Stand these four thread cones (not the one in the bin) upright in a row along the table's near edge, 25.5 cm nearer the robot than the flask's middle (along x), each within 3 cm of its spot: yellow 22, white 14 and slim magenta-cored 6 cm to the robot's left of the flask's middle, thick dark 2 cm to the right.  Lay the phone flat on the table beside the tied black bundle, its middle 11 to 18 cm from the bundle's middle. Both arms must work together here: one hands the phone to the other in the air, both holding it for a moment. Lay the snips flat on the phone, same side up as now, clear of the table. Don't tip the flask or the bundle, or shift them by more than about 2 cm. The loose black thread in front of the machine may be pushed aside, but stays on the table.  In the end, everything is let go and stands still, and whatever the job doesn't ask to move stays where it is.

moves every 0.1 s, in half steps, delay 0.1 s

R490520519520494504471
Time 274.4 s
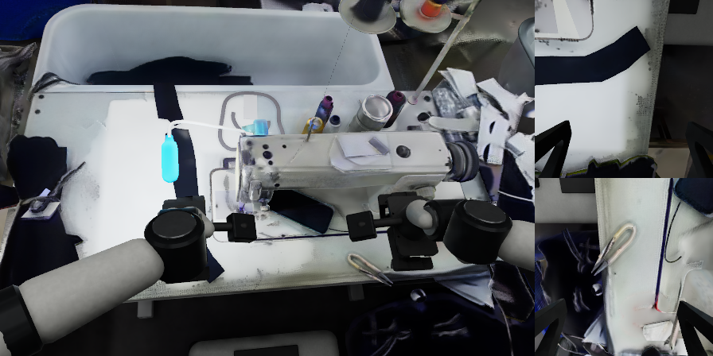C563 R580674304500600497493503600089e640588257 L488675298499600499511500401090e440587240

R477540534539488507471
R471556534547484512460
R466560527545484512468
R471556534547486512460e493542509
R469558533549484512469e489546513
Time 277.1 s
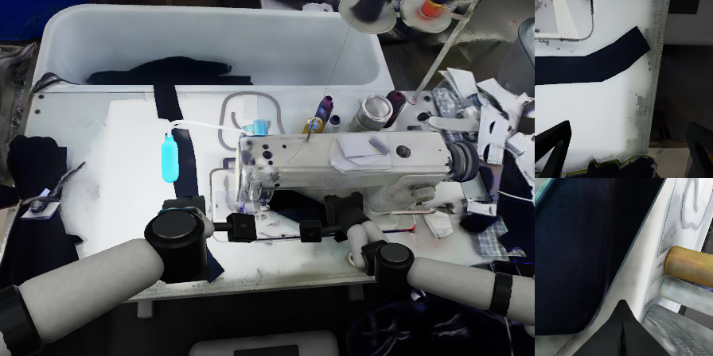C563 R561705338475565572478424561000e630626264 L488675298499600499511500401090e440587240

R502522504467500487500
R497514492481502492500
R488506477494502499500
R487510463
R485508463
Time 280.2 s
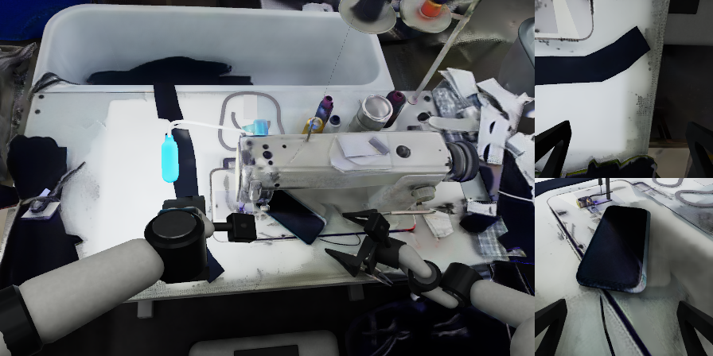C563 R563702317421542545549499587088e642623248 L488675298499600499511500401090e440587240

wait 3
R487508493500514500500
R475516486500526500500
R461522487500522502500
R455524490498514502500
R461514513500508500500
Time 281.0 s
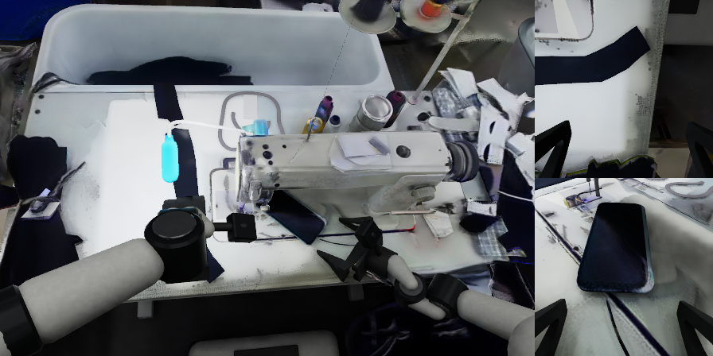C563 R559705316428543555561500579088e641627247 L488675298499600499511500401090e440587240

R464508521
R479504514
R483502515
R483504515
R480504518
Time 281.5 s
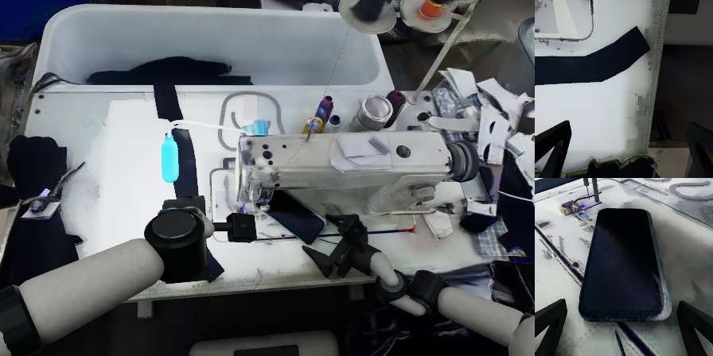C563 R553706319429542557563501578088e637633248 L488675298499600499511500401090e440587240

R487504511
R491506507e492516495
R491506507e493516493
R486504503
R482504498
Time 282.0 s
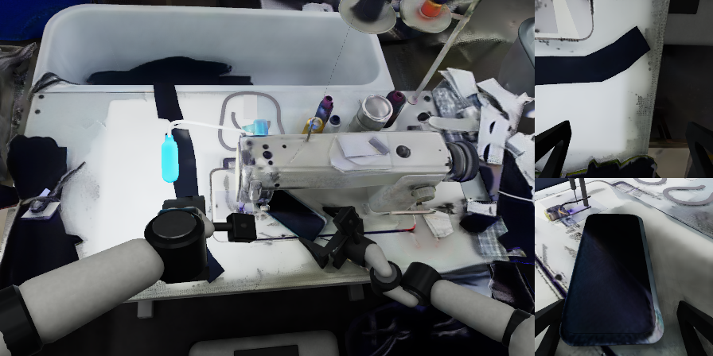C563 R551707323430542558564499577088e635636248 L488675298499600499511500401090e440587240

R486504501
R486502503
R490504501
R492502499502498500460
R496502500502498500460
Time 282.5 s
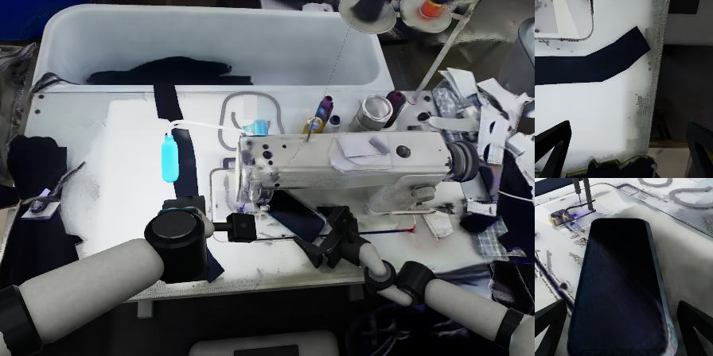C563 R548707323430542557563500578082e634637248 L488675298499600499511500401090e440587240

R496502498500498500460
R496502498500498498460
R496502498500498500460
R498500500502500500460
hold
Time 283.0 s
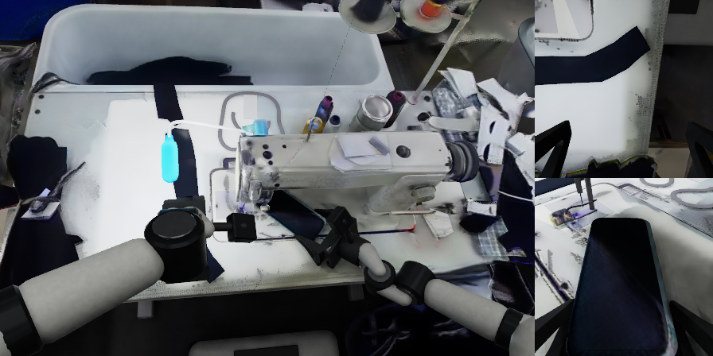C563 R548707323429542557563500578074e634637248 L488675298499600499511500401090e440587240

hold
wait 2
R511486491 L524504500501504488500
R524472482500498498490 L546510498500508476500
R539468447498482496490 L558516497501510468500
R543468419497468494490 L561516493499510466500
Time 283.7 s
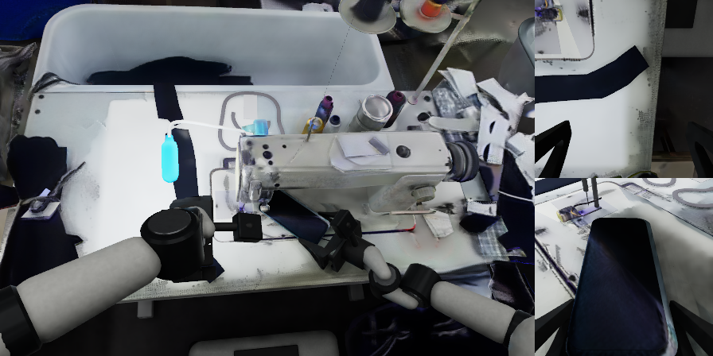C563 R551705320428543555560499580074e637634248 L494676299509600500507499400090e440588240

R510462409496452496490 L561514493499510466500e502500502
R472454411498446500490 L559514495501510468500e503500506
R433436438501448506490 L554512503503508470500
R421430461505454508490 L564508504503510466500
R435442480505466507490 L556514497498508472500
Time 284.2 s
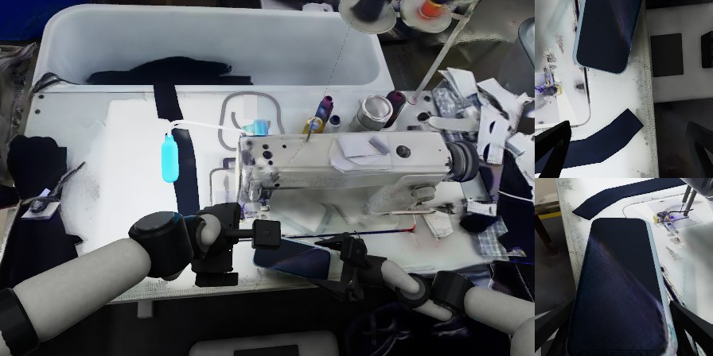C563 R547697299414546520524501597074e643620247 L510679297538592498497499400090e439591240

R451452486503476506490 L542514498498506478500
R473472492502486504490 L526504502501504486500
R486486495502494502490 L510500503e503496506
R494492499 L502500504e504492504
R496492500
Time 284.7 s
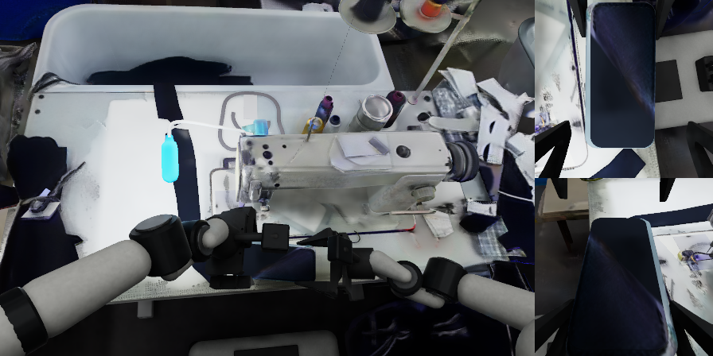C563 R539690297411544509509499600074e642620250 L517681296550587495493499400090e440595241

R496490500 L504496504
R496490500 L504498504
R496492500 L502498502
R498496500
hold
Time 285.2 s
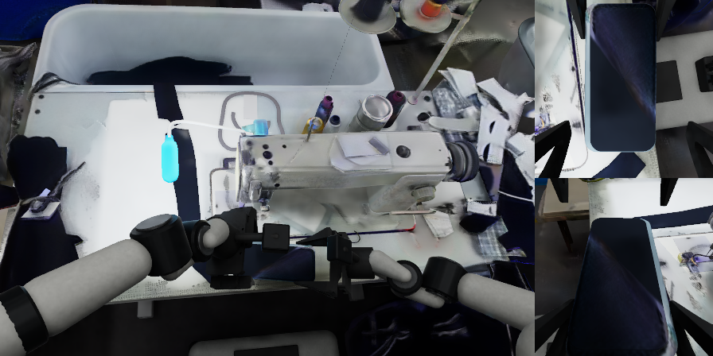C563 R539689297410544509509499600074e642620250 L518681297550587496493499400090e440595242

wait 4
L508516505
L515530509
L513524507
L512524501
L506524501
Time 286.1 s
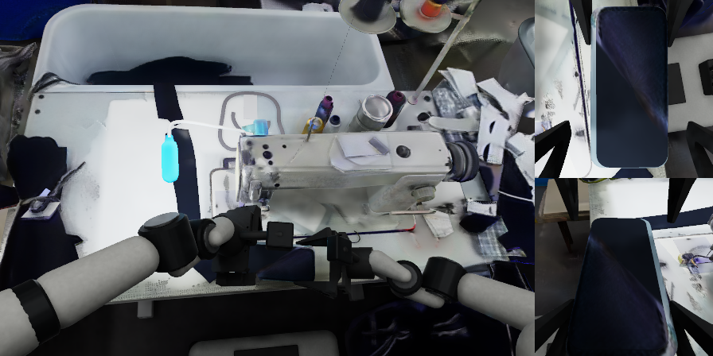C563 R539689297410543509509499600074e642620250 L520684299551586496493500400090e441598244

L508526499
L504518498
L504516496
L502516496
L503518494
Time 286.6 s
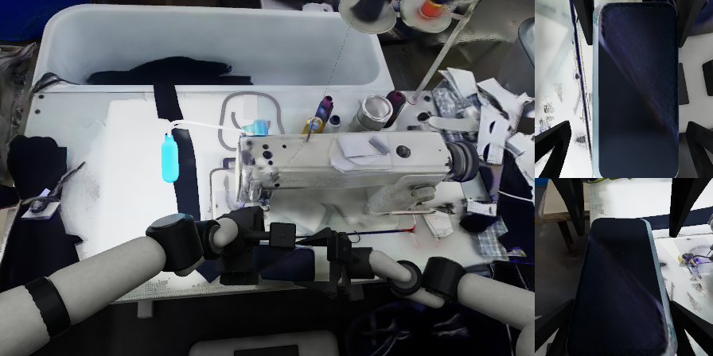C563 R539689297410543509509499600074e642620250 L522687300551586497493500400090e441601246

L503520494
L503518494
L503516494
L501512494500502502460
L499510494498502502460
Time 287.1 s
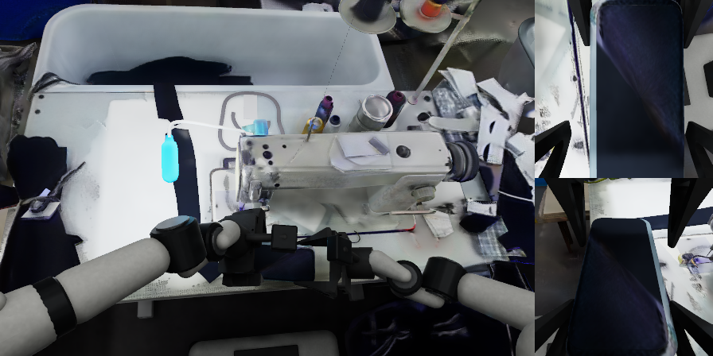C563 R539689297410543509509499600074e642620250 L523690299551586496493500400083e442603246

L498506498500500502460
L498506500500500502460
L498504500500500502460
L498504500500500502460
L498504500
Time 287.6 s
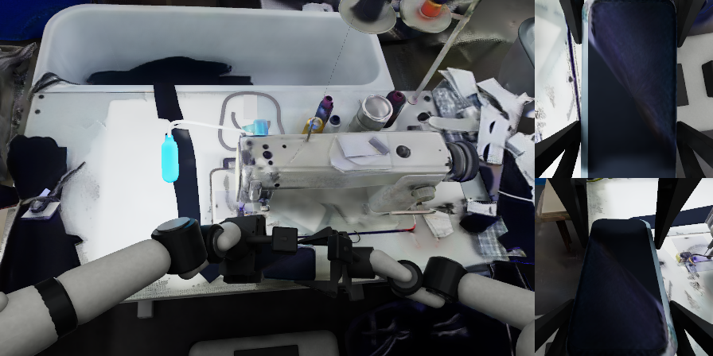C563 R539689297411544509510498600074e642620250 L523690299551586496492500400073e442603247

L498504500
L496504500
hold
hold
hold
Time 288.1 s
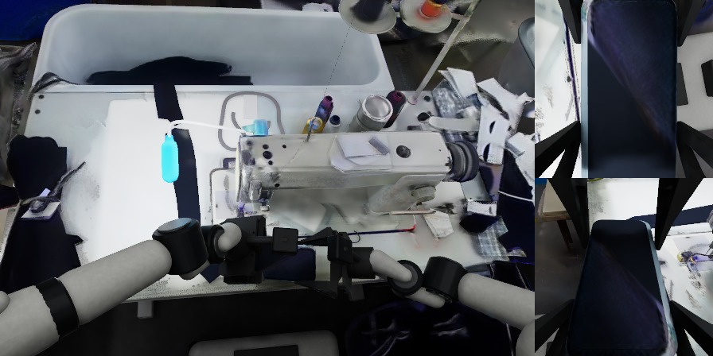C563 R539690297411544509509499600074e642620250 L523691298550586495492499400073e442603247

hold
R498498500500500502517
R498498500500500502517
R500498502500500500516
R509512507498504496500 L508494497
R511512507498504496500 L510492497
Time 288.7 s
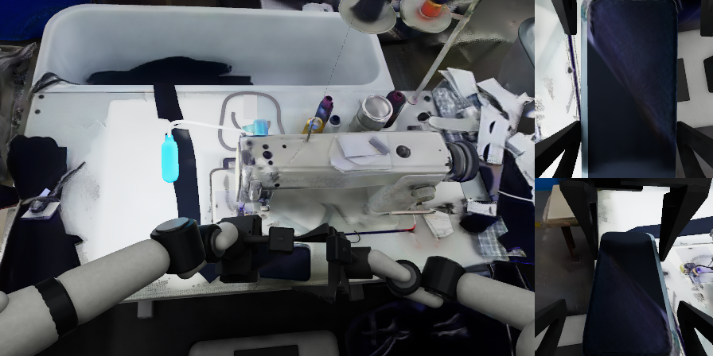C563 R537687296409541507507499600089e642620250 L521692299549587496493500400073e442603247

R510510505 L508494497
R508508505 L506496497
R536502501 L472498498
R566496498 L444498495
R576476509500496482496 L413504502500480500490
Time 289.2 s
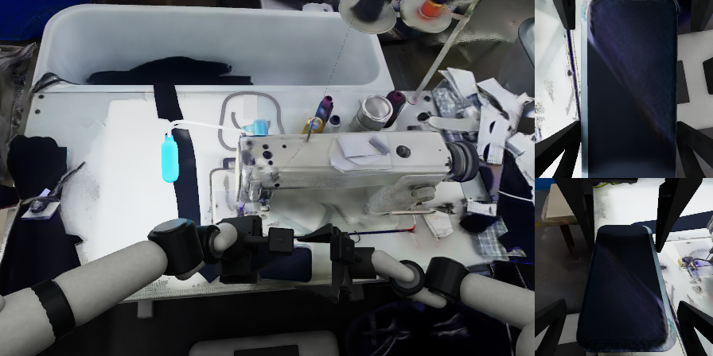C563 R541688296409542508509499600089e643617250 L520691298550586496492500400073e441602245

R566452524499492468500 L404504516500462500490
R541410542502486458491 L402506522500450500490
R534398549501484448493 L406506520500446500490
R532388553503486446490 L408504520500444500490
R532384553505486448493 L404504518500446500490
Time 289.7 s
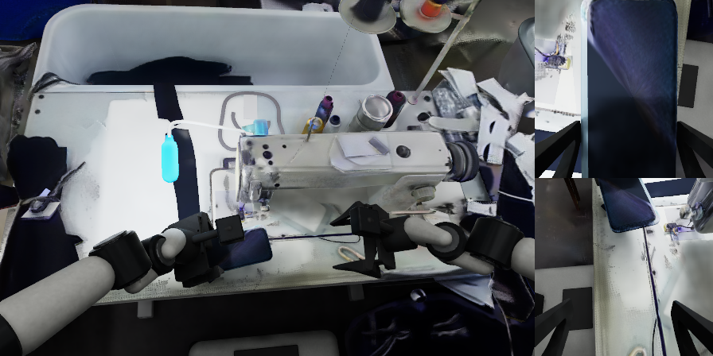C563 R555673304429570500501501600077e645595251 L499692302550585514528499404073e438594236

R531392555505488448490e475434528 L404504522502446502490
R528396565505488448494e466446543 L406506524502446502490
R527406581507490448500 L413506531500446500490
R528416597511492449500 L415510535500446500490
R522434594508494453500 L416514539500446502490
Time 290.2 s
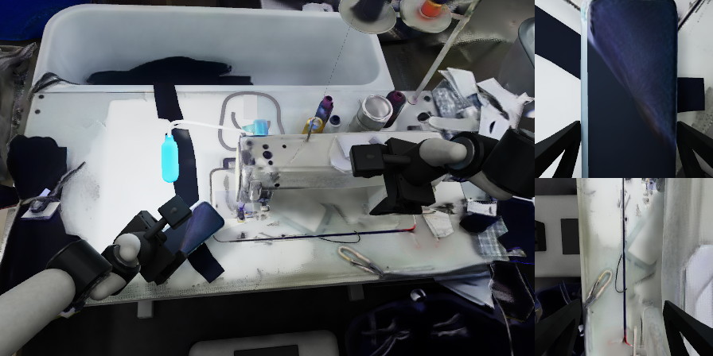C563 R565649320470595498495501600066e638581259 L478693307538585536570499428073e437591232

R518446588506496456500 L422518541498446502490
R512460567505496468500 L428520546498446502490
R506468551504498476500 L434518548500448500490
R502484524501498488500 L434520546500448500490
R495494508e486482503 L430520544498448502490
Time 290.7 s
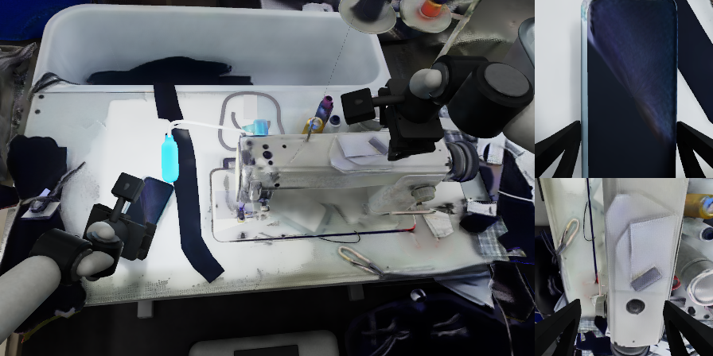C563 R570639338499600501493499600066e627577271 L458698318516586548595499470073e437596235

Re492480497 L449528534498460502490
R498494502 L468536525500474500490
R496494502 L489536515500488498490
R496498502 L497532506
L499520508
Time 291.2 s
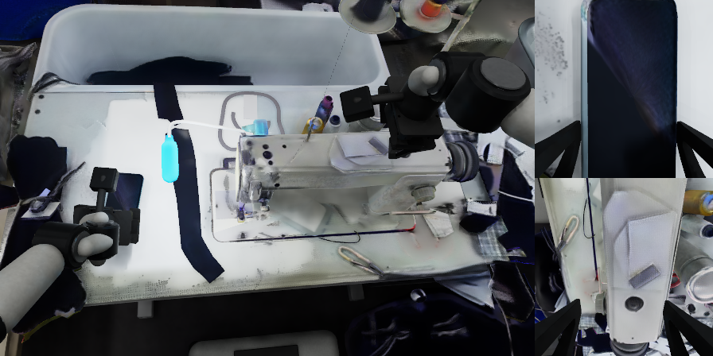C563 R571639338500600500494500600066e625574271 L449706322503588548600499495073e438605239

L497512512
L495506510
Re496488498 L497502506
Re496490498 L498502502
L498502502
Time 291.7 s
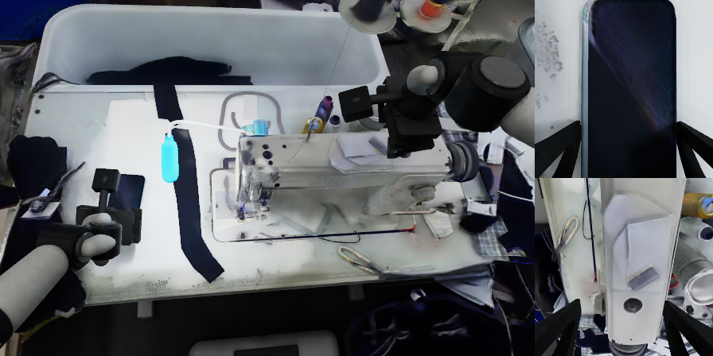C563 R570639338500600501493499600066e625574271 L449708324503587549600499496073e439607240

L498502502
L498502502
L498502502
hold
hold
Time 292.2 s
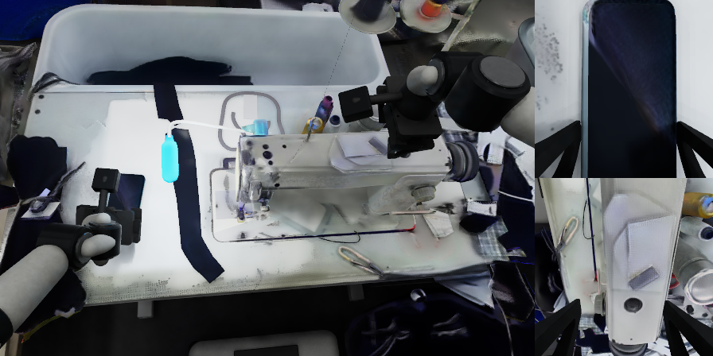C563 R570639338500600501493499600066e625573271 L448708324503587549600499496073e439607240

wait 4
L500502500500500500518
L498502500500500500518
L498502498500500500516
L502496502
L504494504
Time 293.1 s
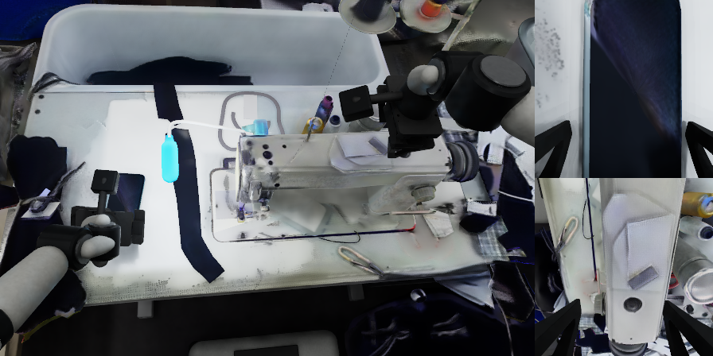C563 R570639338500600501493499600066e625573271 L448709324502587549600500496089e439607240

L502496502
hold
L501468492
L503438484
L543448472497520508496
L577476465495540516500
L619502452491554513492
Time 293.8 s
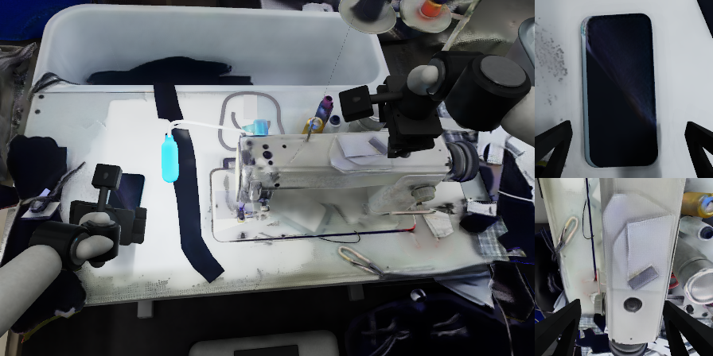C563 R570639338500600501493499600066e625573271 L453700321505587549599502486087e437601237

L627506453491554513494
L626498461493556513491
L630494465495556514495
L630496463493556511492
L632498463493556511495
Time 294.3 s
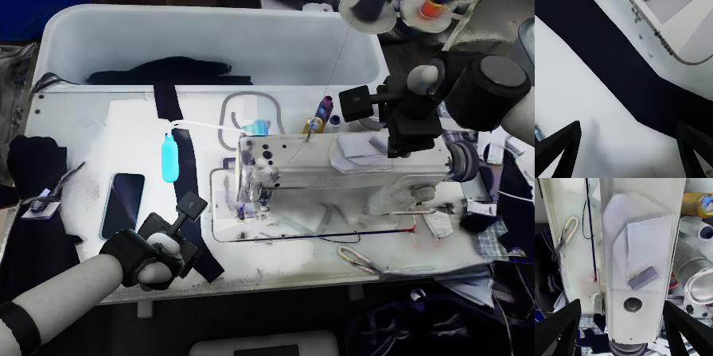C563 R570639338500600501493499600066e625573271 L484701309515592537580511441073e440603241

L633496469495556512491
L635494474495556512494
L636492482493558511491
L635490490493558511495
L636490502495556514495
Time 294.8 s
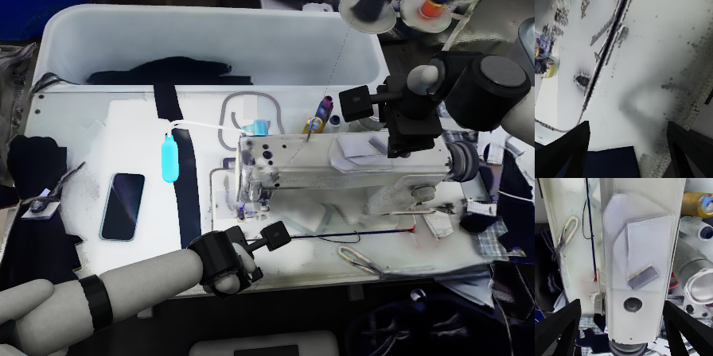C563 R570639338500600501493499600066e625573271 L516701301520596521541512409059e449610254

L630492507495556516500
L636490510495556516500
L637486514495556516500e625484589
L637486514496556518500
L638486510496556518500
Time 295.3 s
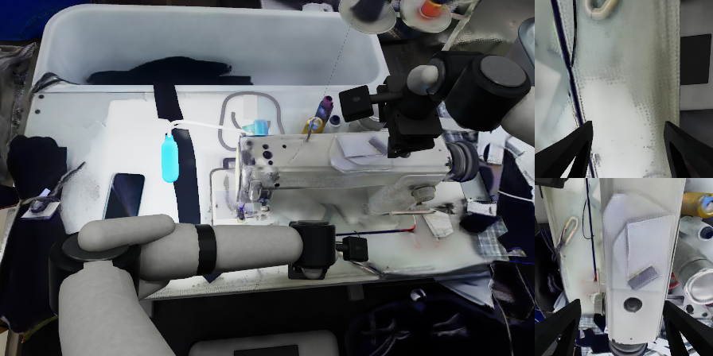C563 R570639338500600501493499600066e625573271 L548700302513599505492507400055e474611276

L628486505497552516500
L620482504499548514500
L588488500499536512500
L564490500499526510500
L528496500501514506500
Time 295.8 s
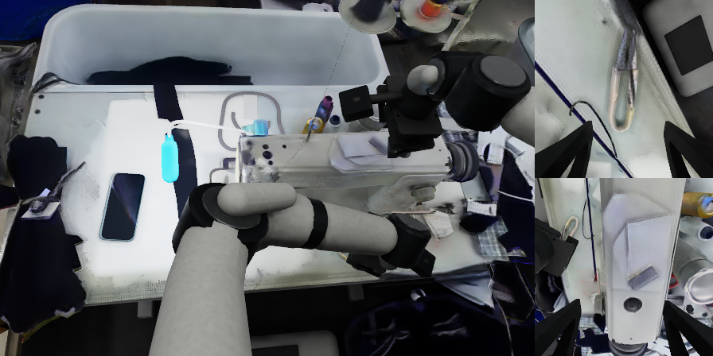C563 R570639338500600501493499600066e625573271 L575697303502600498455499411055e503603285

L506500503
L496502502
L496502502
L498502504
L498502504
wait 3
L498520502500504500500
L496534502500506500500
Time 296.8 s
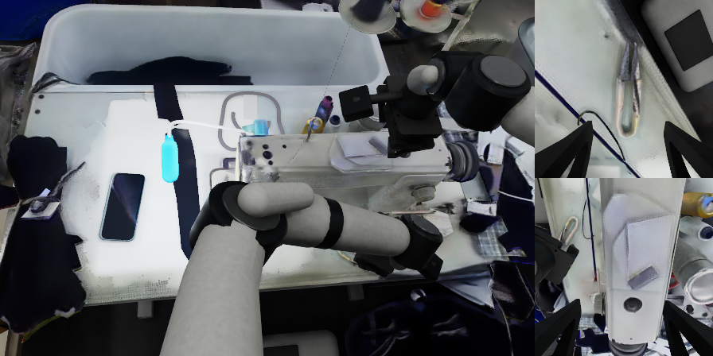C563 R570639338500600501493499600066e625573271 L577698303500600499451499413055e508602285

L496534502
L502528496498504498500
L508522497
L504522496
L502518496500502500500
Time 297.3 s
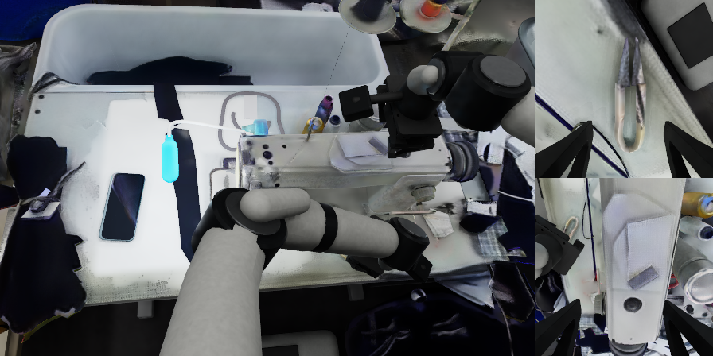C563 R570639338500600501493499600066e625573271 L576704304499600499448499414055e508605285

L504514496
L506512497
L504512498
L504514496
L502514498
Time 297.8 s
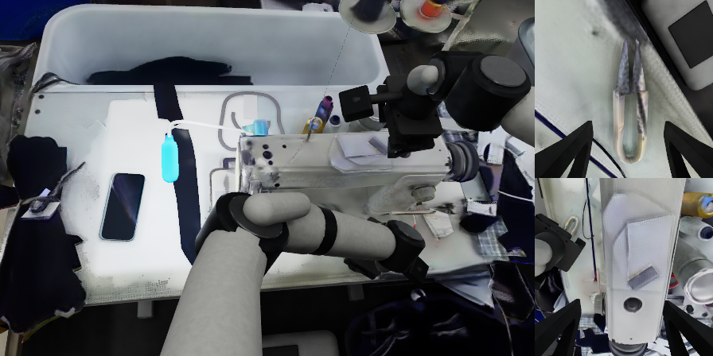C563 R570639338500600501493499600066e625573271 L575708304499600500448499415055e509607284

L504508496498502498495
L504504496498502498495
L504502498500500500492
L502502498500500500492
L502502498500500500492
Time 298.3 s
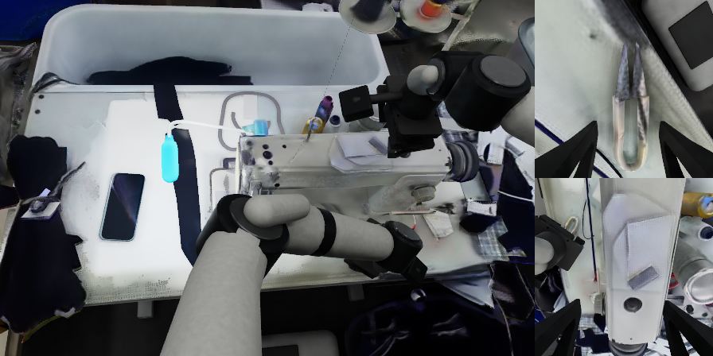C563 R570639338500600501493499600066e625573271 L576709304499600500447499415046e509608284

L502502498500500500492
L500500498500500500492
L502500500500500500492
L502500500500500500492
L500500500500500500492
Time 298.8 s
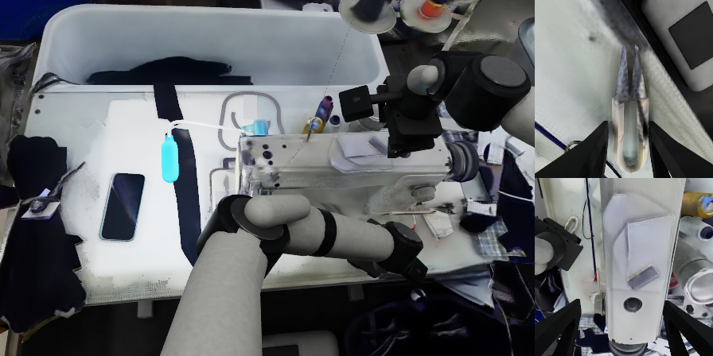C563 R570639338500600501493499600066e625573271 L576709304499600499447499415029e509608284

L500500500500500500492
L500500500500500500492
L500500500500500500492
L500500500500500500495
L500500500500500500495
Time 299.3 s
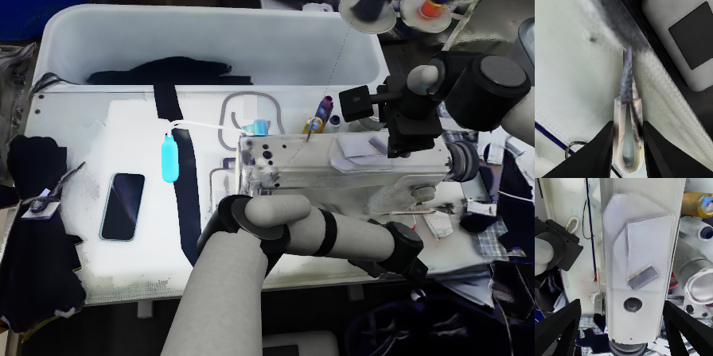C563 R570639338500600501493499600066e625573271 L576709304499600500447499415023e509608284

L500500500500500500506
hold
hold
hold
L496470500500498500500
L490440499498496498500
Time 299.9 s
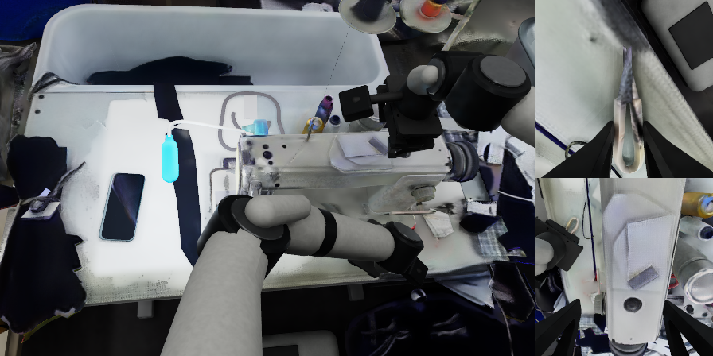C563 R570639338500600501493499600066e625573271 L576709304499600500447499415023e508608284

L440450499498476496500
L387480504498458498500
L343508502496448500500
L343506500494446497500
L356498493496448496500
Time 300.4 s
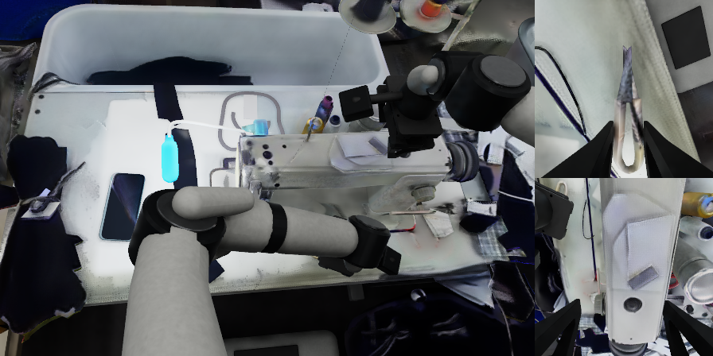C563 R570639338500600501493499600066e625573271 L556702303503600499470500404023e489605282

L361498486496448496500
L357500481498446498500
L355500483498446498500e383512417
L355502481498446498500e393508410
L353504483498444500500
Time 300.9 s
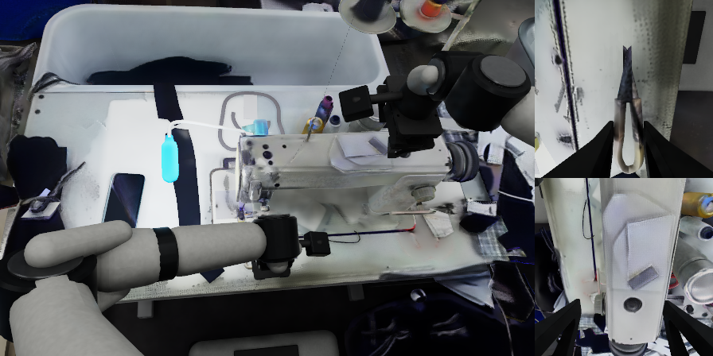C563 R570639338500600501493499600066e625573271 L523701300508600501514500401023e460606268

L352504489496442500500
L359500502498440500500
L368500517498440500500
L376502521498442500500
L380502538498442502500
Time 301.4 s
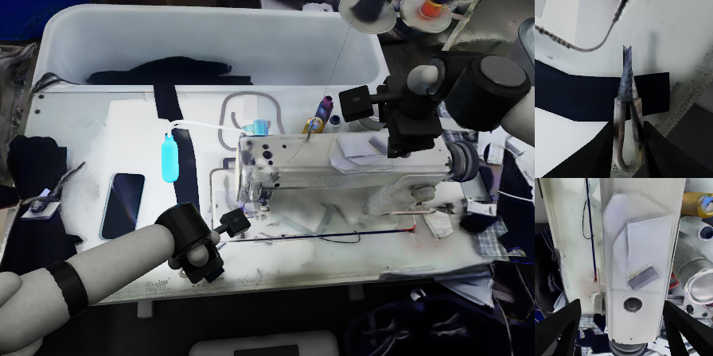C563 R570639338500600501493499600066e625573271 L490701300507600503560498420023e444604251

L380502546496442504500
L394498559496442502500
L406498566494442501500
L419496575494444503500
L433494580494446501500
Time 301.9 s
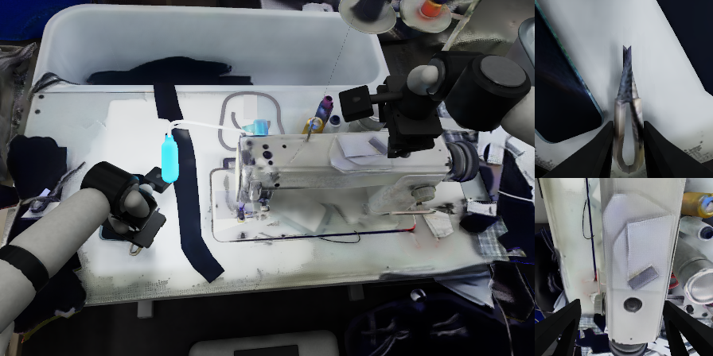C563 R570639338500600501493499600066e625573271 L461701315502600502592499460023e444606251

L445492574496450500500
L452492566498452500500
L478510540498472500500
L502524522500492498500
L513526509
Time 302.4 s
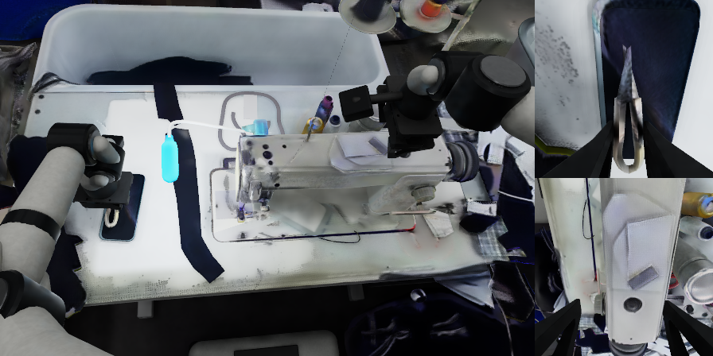C563 R570639338500600501493499600066e625573271 L446702328499600499600501496023e452612263

L512522505
L502512502
Le504490504
L505498507e503490506
L505496507
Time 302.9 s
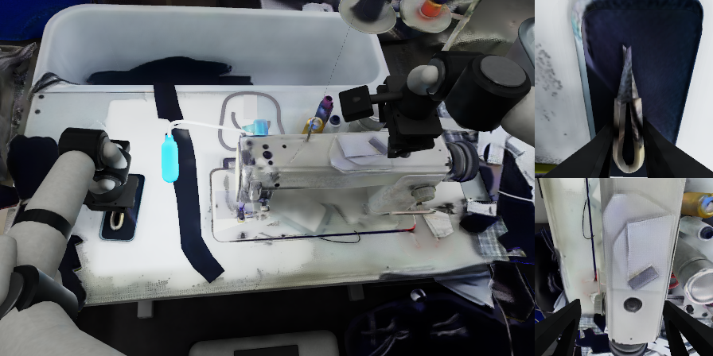C563 R570639338500600501493499600066e625573271 L447706328499600498600501495023e454614264

L505496507
L505496507
L506496505
L504496504
L502496504
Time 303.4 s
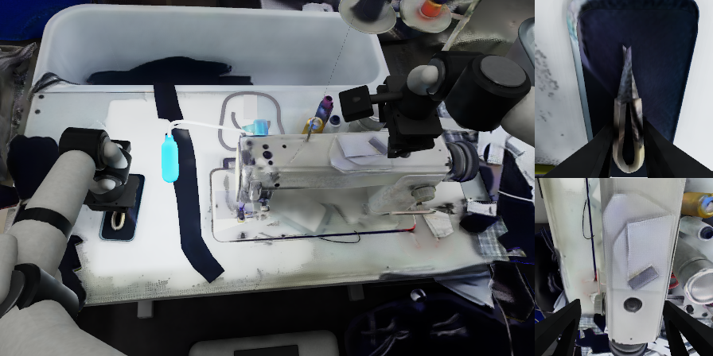C563 R570639338500600501493499600066e625573271 L448707328500600498600500495023e454614264

L500498504
hold
hold
hold
hold
R489506529500496500500 L498498500500498500522
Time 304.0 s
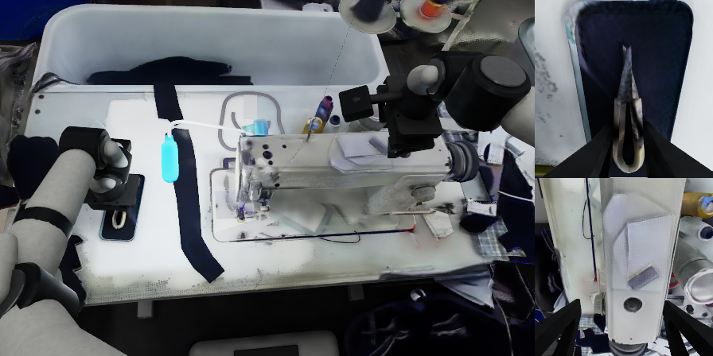C563 R570639338500600501493499600066e624574272 L449706329501600499600499495023e454613265

R479514560500492500500 L500498500500500500522
R464526593500486500500 L500472498500500500514
R454534608498482502500 L498446496
R449558604498480502500 L493420483
R446578590498480500500e406554560 L492412471
